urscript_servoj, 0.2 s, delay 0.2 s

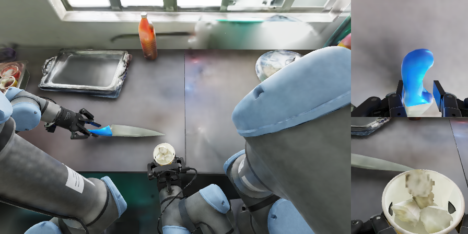R joints 21 -104 -157 -36 31 120, 264 8 35, 88 10 -46, 11 -99 -1, 74. L joints -52 -102 -129 -66 64 -41, 405 302 31, -5 -59 -81, 99 -10 1, 43. Camera 40 -26 735, 49 -3 -87, -9 -100 -1
servoj([0.3681, -1.8099, -2.7322, -0.6282, 0.5378, 2.0864]) # right
rq_move(40) # right
servoj([-0.9148, -1.7798, -2.2441, -1.1531, 1.1254, -0.7145]) # left
rq_move(131) # left

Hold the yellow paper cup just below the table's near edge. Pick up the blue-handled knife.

servoj([0.3440, -1.8547, -2.7385, -0.5477, 0.5274, 2.0470]) # right
rq_move(41) # right
servoj([-0.9134, -1.7915, -2.2505, -1.1373, 1.1253, -0.7134]) # left
rq_move(181) # left
